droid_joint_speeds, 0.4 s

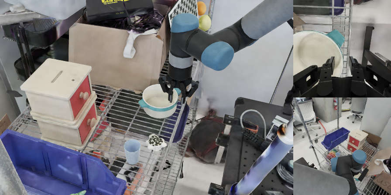R joints -211 -60 113 -143 -89 54, 541 -168 59, 1 0 -100, -100 -8 -1, 30. Camera 370 570 741, 27 -69 -67, -93 -36 0

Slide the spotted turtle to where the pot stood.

[0.17, -0.23, -0.02, 0.26, 0.00, -0.04, 0.17]
